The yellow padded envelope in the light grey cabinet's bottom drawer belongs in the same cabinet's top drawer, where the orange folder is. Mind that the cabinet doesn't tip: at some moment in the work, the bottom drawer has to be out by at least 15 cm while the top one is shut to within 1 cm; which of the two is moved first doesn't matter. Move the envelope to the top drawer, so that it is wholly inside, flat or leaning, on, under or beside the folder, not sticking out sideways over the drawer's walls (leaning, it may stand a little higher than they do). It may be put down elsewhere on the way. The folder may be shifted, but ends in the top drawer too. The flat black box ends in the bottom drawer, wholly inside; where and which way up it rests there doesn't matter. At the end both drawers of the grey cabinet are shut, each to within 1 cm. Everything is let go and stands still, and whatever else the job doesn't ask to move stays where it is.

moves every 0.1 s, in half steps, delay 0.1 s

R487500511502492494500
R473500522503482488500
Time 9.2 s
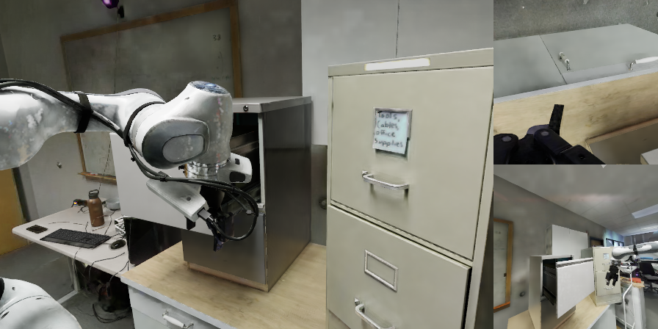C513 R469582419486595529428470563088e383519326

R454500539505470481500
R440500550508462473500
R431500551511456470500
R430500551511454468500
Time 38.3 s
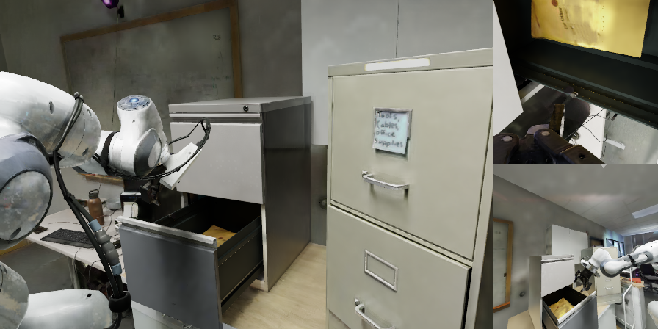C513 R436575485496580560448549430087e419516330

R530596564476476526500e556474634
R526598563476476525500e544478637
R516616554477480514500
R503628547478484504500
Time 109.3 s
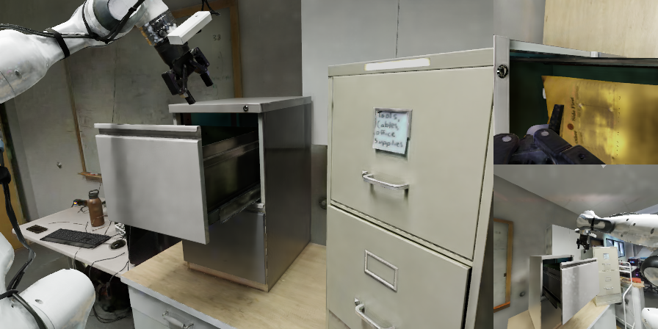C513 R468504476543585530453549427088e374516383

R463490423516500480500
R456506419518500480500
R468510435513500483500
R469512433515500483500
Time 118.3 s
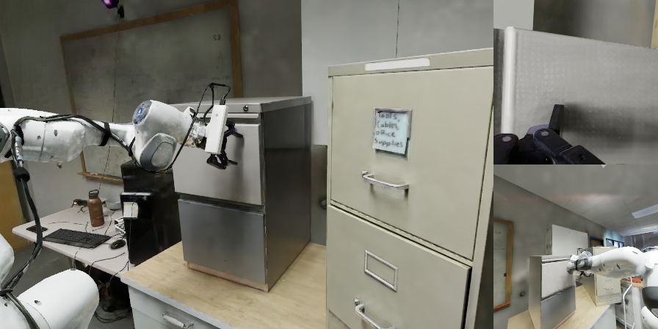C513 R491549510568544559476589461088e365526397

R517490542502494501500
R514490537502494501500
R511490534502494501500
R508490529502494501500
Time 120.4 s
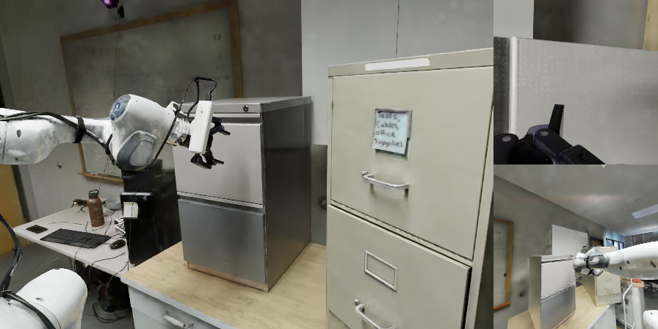C513 R481545496565544562475589463088e357524380

R483504479494496498500
R485504481494496498500
R484504483494494498500
R485504485494494498500
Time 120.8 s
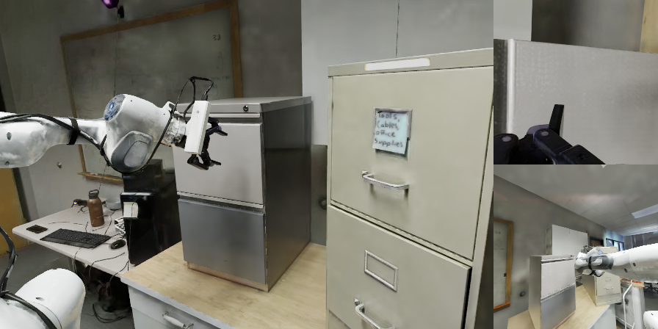C513 R480545493565544562475589462088e354526378

R487502488494494498500
R490504493496496499500
R493504496496496499500
R494504498496496499500
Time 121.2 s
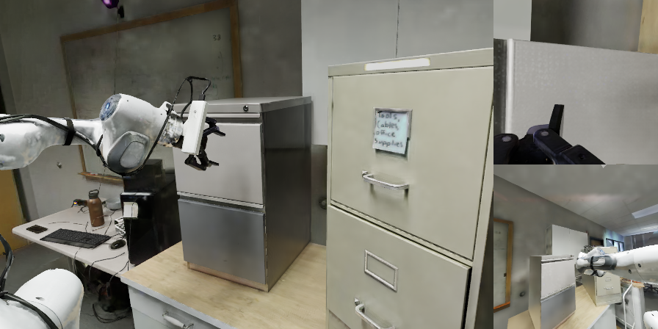C513 R478545491565544562476589462088e353527376

R496504501496496499500
R497504503496496499500
R497504503496496499500
R497502503496496499500
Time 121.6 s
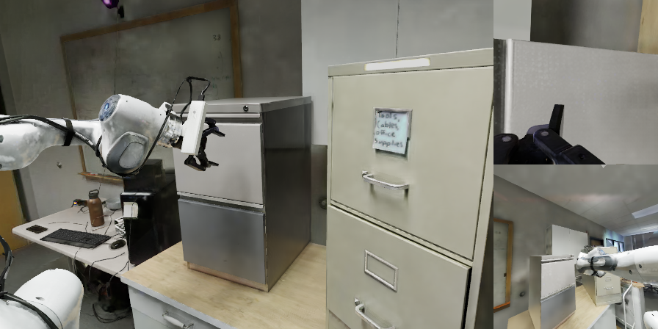C513 R478545490565544562476589461088e353527376

hold
hold
hold
hold
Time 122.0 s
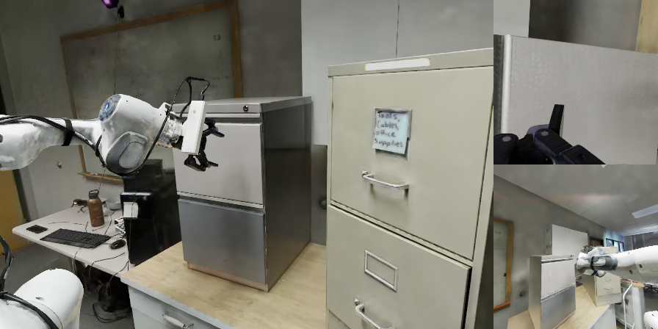C513 R478545491564545562477589460088e352527375

hold
hold
hold
hold
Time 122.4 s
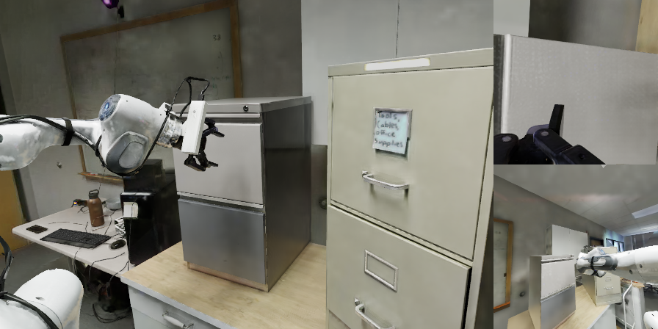C513 R478545491564545562477589460088e353527375

hold
hold
hold
hold
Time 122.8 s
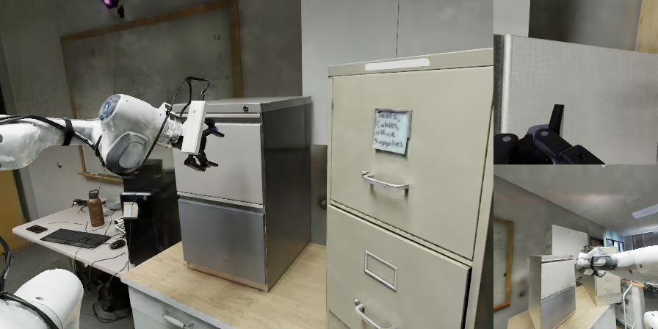C513 R478545490564545562477589460088e353527375

hold
hold
hold
hold
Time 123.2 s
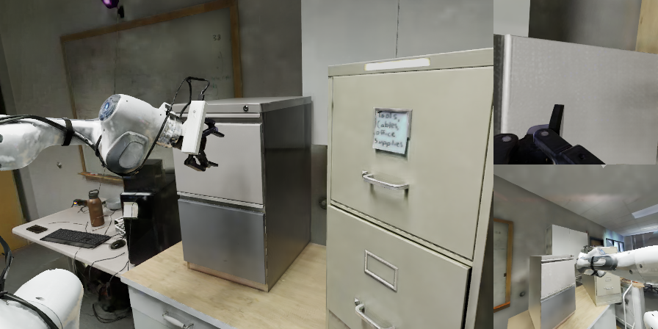C513 R478545490564545562477589460088e353527375

done
